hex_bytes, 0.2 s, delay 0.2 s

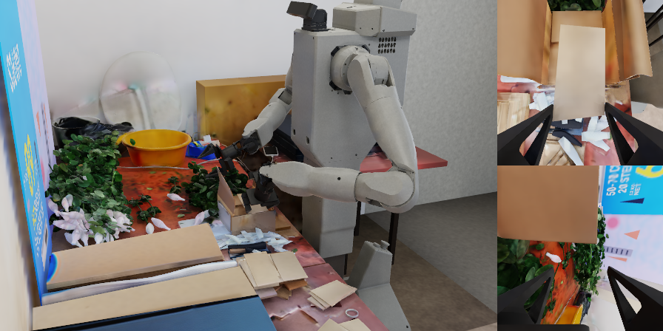R -183 739 2013, -88 38 -30, -36 -93 -12, 89. L 32 807 1750, -16 83 54, 94 -3 33, 81. Camera 949, 0 34 94, 100 0 0

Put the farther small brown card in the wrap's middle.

80080080080080080002888880C8AA7FB80B808243
